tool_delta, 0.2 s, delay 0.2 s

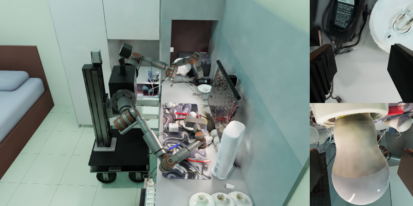R 284 1061 1364, 0 23 97, -99 -15 4, 72. L 405 984 1889, 22 88 42, 24 37 -90, 47. Base. Camera 1157, 0 56 83, 100 0 0

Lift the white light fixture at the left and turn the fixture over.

R499501494500500500501 L500500500500500500497 B500500501
